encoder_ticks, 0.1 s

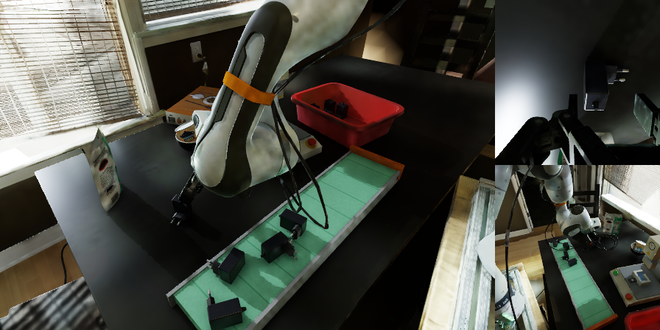R joints 13 39 10 -125 30 196 -30, 622 190 84, 49 14 -86, -32 95 -3, 58. Camera 191 502 535, 51 -63 -59, -80 -60 -4
2191,2495,2164,628,2384,4283,1705,58

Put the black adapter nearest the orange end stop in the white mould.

2167,2506,2185,634,2399,4304,1725,58
